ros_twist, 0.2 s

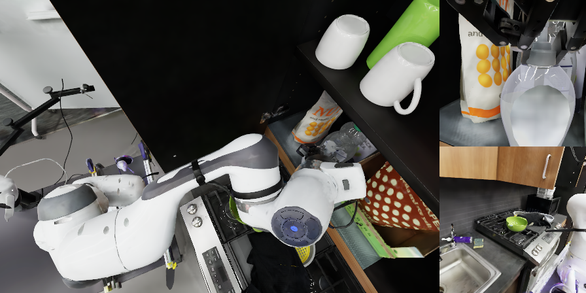R 661 -214 820, 73 39 -57, 46 -89 -2, 30. Camera 293 -342 1357, 17 42 -89, 93 -37 0

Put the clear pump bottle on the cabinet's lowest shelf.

twist: {linear: {x: 0.000, y: 0.000, z: 0.000}, angular: {x: 0.00, y: 0.00, z: 0.00}}
gripper: {position: 0.000}
